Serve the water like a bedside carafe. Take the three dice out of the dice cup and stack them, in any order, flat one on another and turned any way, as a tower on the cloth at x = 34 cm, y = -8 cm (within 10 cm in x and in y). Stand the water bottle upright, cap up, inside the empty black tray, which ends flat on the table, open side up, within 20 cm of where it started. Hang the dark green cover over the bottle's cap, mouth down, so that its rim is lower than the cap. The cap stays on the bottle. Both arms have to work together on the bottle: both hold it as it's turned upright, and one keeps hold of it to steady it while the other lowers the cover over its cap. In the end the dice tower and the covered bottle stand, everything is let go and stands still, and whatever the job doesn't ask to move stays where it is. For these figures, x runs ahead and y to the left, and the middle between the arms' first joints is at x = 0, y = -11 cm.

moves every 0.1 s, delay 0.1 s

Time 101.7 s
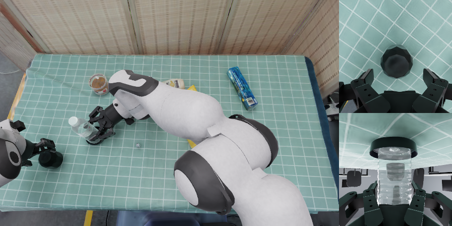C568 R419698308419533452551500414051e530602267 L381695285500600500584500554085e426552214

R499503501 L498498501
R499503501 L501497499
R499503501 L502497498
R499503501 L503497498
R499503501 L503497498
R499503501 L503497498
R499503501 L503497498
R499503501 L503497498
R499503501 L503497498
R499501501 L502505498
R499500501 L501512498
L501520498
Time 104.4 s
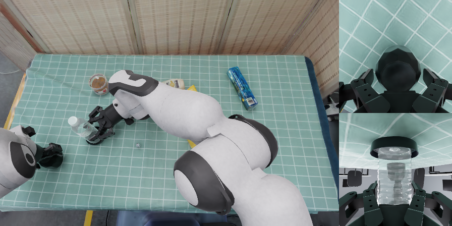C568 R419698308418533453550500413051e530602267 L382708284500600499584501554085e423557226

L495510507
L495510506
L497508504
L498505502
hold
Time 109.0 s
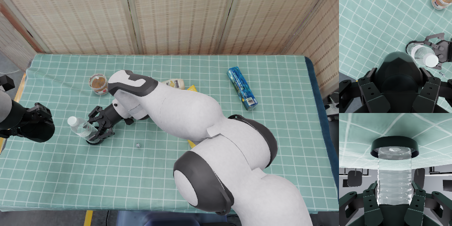C568 R419698309418533453550500413051e530602267 L403649300502600504589496546070e437548189

L530501523496498502490
L526504523496497502490
L520507522496497501490
L517509521496496501490
L514513520496496501490
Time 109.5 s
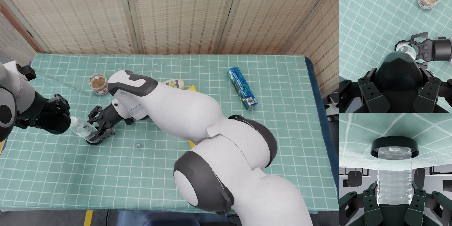C568 R419698309418533453550500413051e530602267 L415647305500600504590498544070e437548191

L514516520496496500490
L511520519497496500490
L509523518498495500490
L507526517498495500490
L505527515498495500490
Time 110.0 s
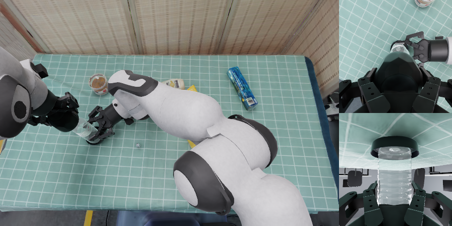C568 R419698309418533453550500413051e530602267 L419651308500600502590499544070e437548195

L504528512498496500490
L504529511498496501490
L504527509499496501490
L504525509499496501490
L503523508499496501490
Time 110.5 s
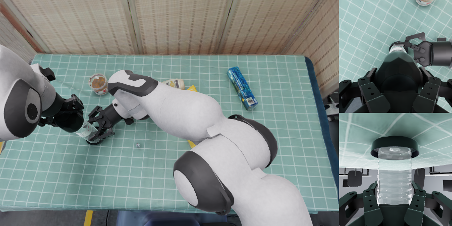C568 R419698309418533453550500413051e530602267 L420658309500600502590499544070e437549200

L503522508499496500490
L503521508498496500490
L503522507498496500490
L503522507499496500490
L503523508499496501490
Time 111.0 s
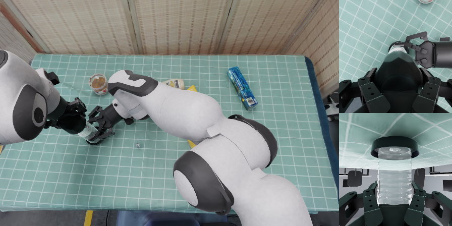C568 R419698309418533453550500413051e530602267 L420663309500600501590499544070e436549202

L503523507499496501490
L503522507498496500490
L503519507498496500490
L503519508499496500490
L503519508499496501490
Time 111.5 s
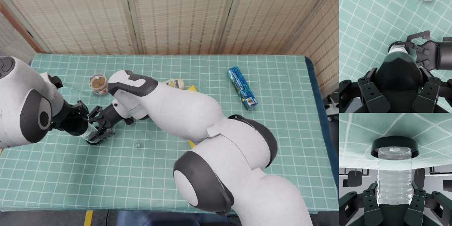C568 R419698309418533453550500413051e530602267 L420668309501600501590499544070e436549204

L503518507499496501490
L503516507499496501490
L503513507498496501490
L503512506498496500490
L503511506498496500490
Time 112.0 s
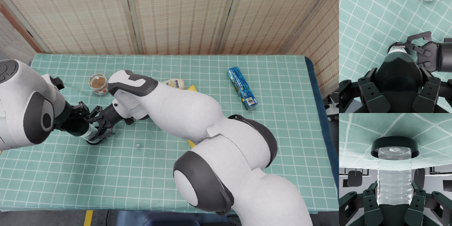C568 R419698309418533453550500413051e530602267 L420670309500600502590499544070e436549205

L503511506498496500490
L503511506498497500490
L502508506
L501505504
L500501503
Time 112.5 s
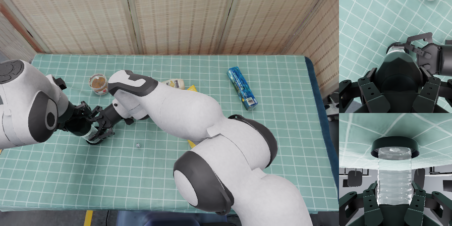C568 R419698309418533453550500413051e530602267 L421672310501600500588499547070e436550208

L500498501
hold
hold
hold
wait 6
R501500499500500499534 L500498500500500501515
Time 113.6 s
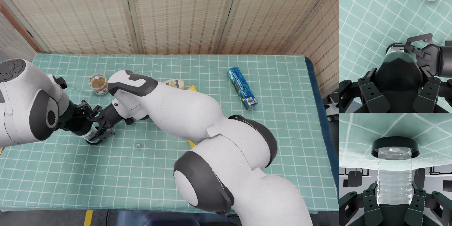C568 R419698309418533453550500413051e530602267 L421673311501600500588499548070e435550209

R501500499500500499534 L500498500500500501515
R502499499500500499534 L500498500500500501515
R502498498499500500527 L499499500500500501511
R508493498498499501514 L497493499
R513491501 L495487498
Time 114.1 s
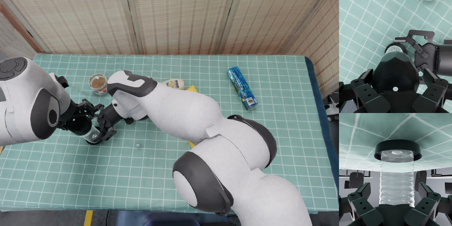C568 R418699310418535455549501413085e530602267 L422672311501600500588499547085e436550209

R520488504498498501500 L495479498
R525484506498498501500 L495471497
R532478509498498501500 L495462496
R535474509498497501500 L495456494
R530478503498497501500 L495464494
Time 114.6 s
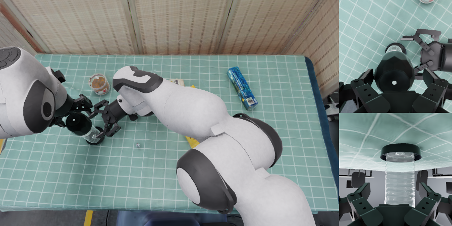C568 R424697315417535456547501412085e532601267 L422665313501600499588500547085e436550207

R532476501498496500500 L488466490
R534475499498496499500 L482468486
R530478495498496498500 L479476485
R526481493497496498500 L479483486
R521485489497495498500 L482489487
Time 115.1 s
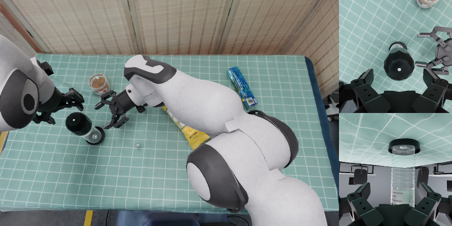C568 R431690321416533457546503411085e537597268 L419654311500600499588500548085e436549201

R517488488497495497500 L484493488
R516490488497495497500 L485495488
R516489488496496497500 L485495488501503500500
R515490488496496497500 L487495488501503500500
R515492488496496497500 L489496489502503500500
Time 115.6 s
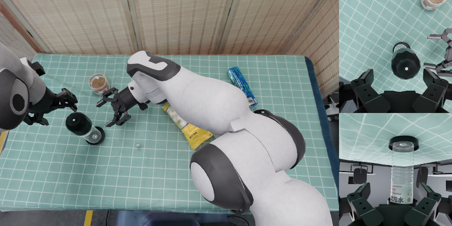C568 R434687322416533457547504412085e538595267 L416652309500600499587500550085e436549199

R513493487496496497500 L492496490502503500500
R513495487496496497500 L493497490502503500500
R512495486496496497500 L494497490501503500500
R512495486496496497500 L494498490501503500500
R510494489496497497500 L495498491501503500500
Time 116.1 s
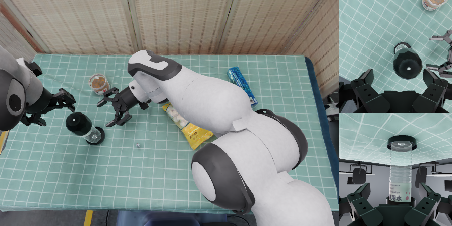C568 R435686321417533455548503412085e539594267 L415652309500600499587500549085e436549198

R507495493498499498500 L497498493
R503497496 L499499496
R500499498
R498501499 L501501502
R497502501 L501502503
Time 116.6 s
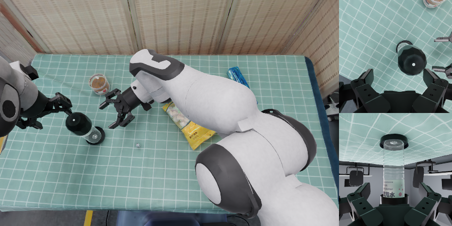C568 R438685319418534453550499413085e540592266 L413651306500600500588500547085e436548195

R497502502 L501502504
R498502503 L501502504
R498502503 L500502503
R498502503 L500502503
R498502503 L499502502
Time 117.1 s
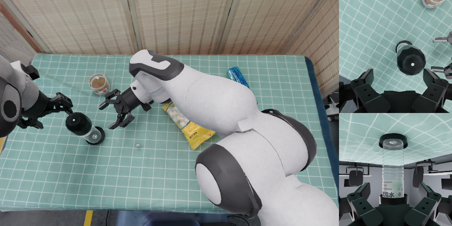C568 R438685318419534453550499413085e540592266 L414651306500600500588500547085e437548195

R499502503 L499502502
R499502502 L500502502
R499501502 L500502502
R499501502 L500502502
R499501501 L500502502
R499502501 L500501502
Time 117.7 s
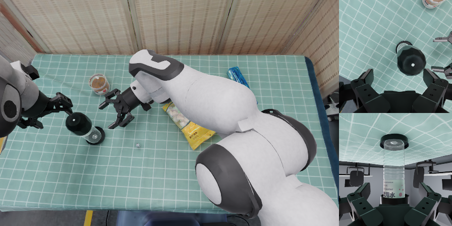C568 R438685319418534454549500413085e540592266 L414651306500600500588500547085e437548195

R499501501
R499501501
R499500502
R499500502 L500498501
L500498501
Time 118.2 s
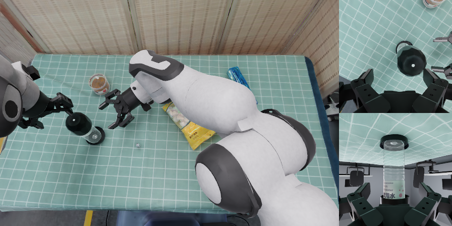C568 R438685319418534454549499413085e540592266 L414652306500600500588500547085e436548195

hold
hold
hold
hold
hold
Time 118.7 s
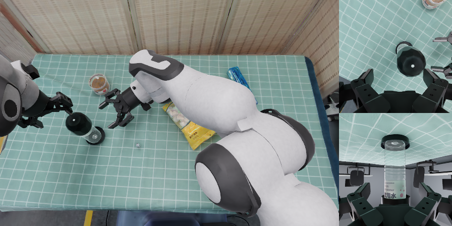C568 R437685319418534454549500413085e540592266 L413651307500600501588500547085e436548195

hold
hold
hold
hold
hold
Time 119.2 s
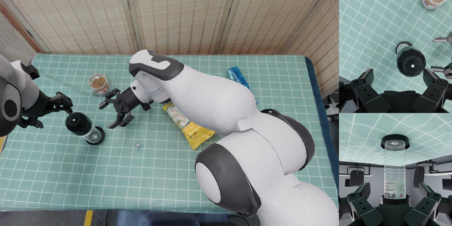C568 R437685319418534454549500413085e540592266 L413651307500600500588500547085e436548196

hold
hold
hold
hold
hold
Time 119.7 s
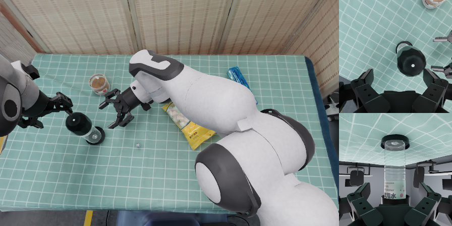C568 R437685319418534454549500413085e540592266 L413651307500600500588500547085e436548196

done
